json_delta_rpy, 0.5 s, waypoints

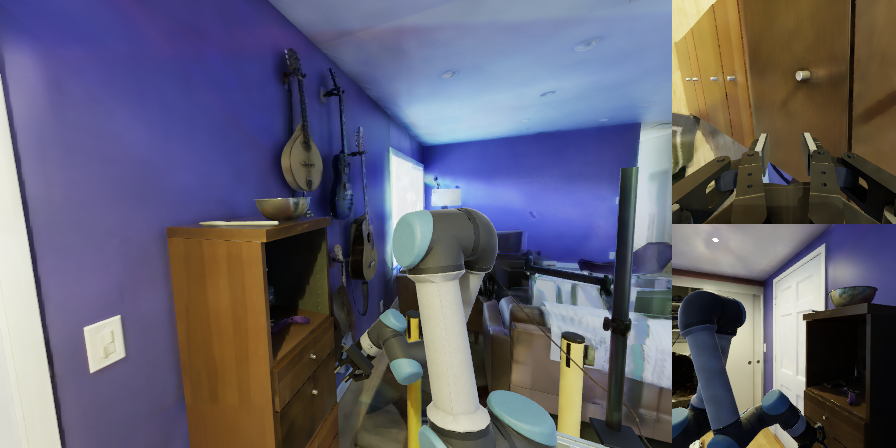R 481 -159 75, 65 1 -76, 76 -4 64, 30. Camera 95 615 677, 44 -89 -10, -90 -44 -5

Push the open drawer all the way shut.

{"done": true}
